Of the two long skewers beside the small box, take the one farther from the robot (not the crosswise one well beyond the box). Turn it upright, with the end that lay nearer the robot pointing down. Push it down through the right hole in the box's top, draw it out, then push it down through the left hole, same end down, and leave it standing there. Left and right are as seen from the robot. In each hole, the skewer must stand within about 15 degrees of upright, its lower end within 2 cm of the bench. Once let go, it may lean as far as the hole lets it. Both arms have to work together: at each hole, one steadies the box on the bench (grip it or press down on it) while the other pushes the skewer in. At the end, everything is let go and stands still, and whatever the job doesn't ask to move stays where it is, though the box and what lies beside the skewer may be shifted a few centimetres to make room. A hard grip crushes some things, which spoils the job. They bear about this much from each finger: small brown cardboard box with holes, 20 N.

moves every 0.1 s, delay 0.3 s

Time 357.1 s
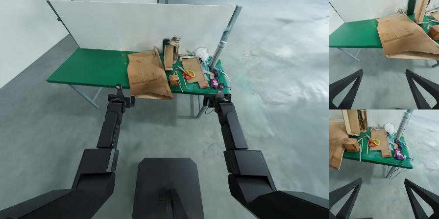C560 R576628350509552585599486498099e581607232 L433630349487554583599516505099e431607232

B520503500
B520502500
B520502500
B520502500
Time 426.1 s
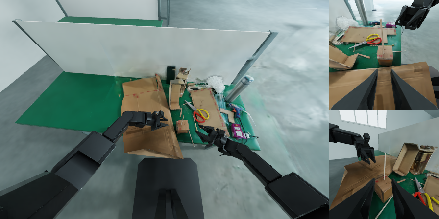C560 R545633297419501559559499581039e613587213 L504641308586551509510501401030e417595249

hold
hold
hold
hold
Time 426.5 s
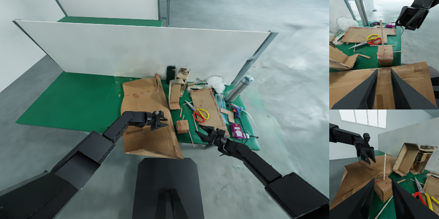C560 R545633297419501559559499581039e613587213 L504641308586550509510501401030e417595249

hold
hold
hold
hold
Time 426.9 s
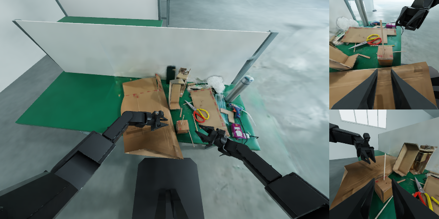C560 R545633297419501559559499581039e613587213 L504641308586550510510501401030e417595249

hold
hold
hold
hold
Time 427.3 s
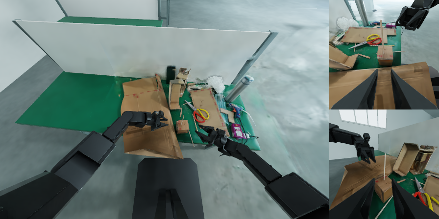C560 R545633297419501559559499581039e613587213 L504641308586550510510501401030e417595249

done
